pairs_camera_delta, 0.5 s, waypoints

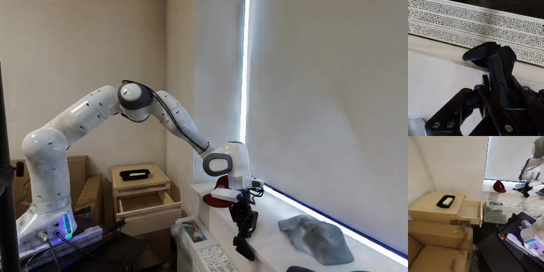R 155 368 761, 10 99 -7, -54 11 83, 35. Camera 521, 2 -99 -12

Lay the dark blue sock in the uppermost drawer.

position x=+2 y=-66 z=-7 rotation rx=-0.4 ry=+0.0 rz=+0.0 grip=-35
